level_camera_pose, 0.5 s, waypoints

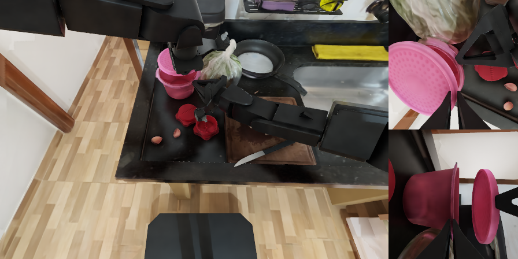R 3 397 398, -76 8 64, -6 -100 5, 3. L -29 335 385, -7 95 30, 25 31 -92, 8. Base. Camera 479, -1 86 50, 100 1 0
R501599350424508564494400505003 L493584346493595530525531408008 B500500500

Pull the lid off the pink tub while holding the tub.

R501599350424509564493400507000 L485583339492595530525531408000
